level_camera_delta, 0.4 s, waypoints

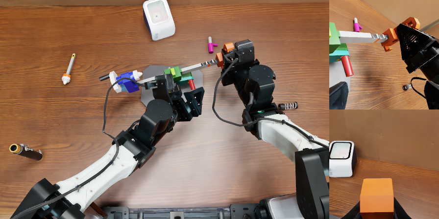R 187 726 417, -25 26 93, 96 -6 27, 21. L 69 715 284, 58 35 73, 67 -72 -19, 78. Camera 896, 0 95 31, 100 0 0

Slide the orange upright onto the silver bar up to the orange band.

R486501494500500500479 L500500500500500500499
